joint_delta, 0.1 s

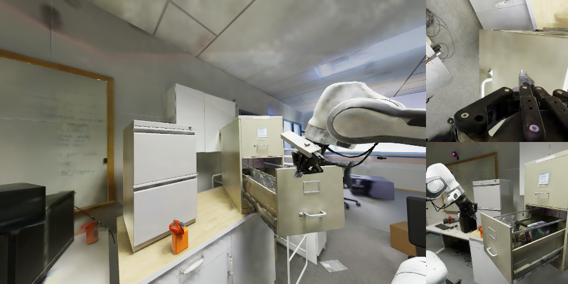R joints -9 -70 -1 -141 -9 101 106, 268 -88 412, 46 -21 -86, 77 -38 50, 0. Camera 46 496 545, 82 -58 2, -58 -82 -3

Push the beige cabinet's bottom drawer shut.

R483519465485470556481499
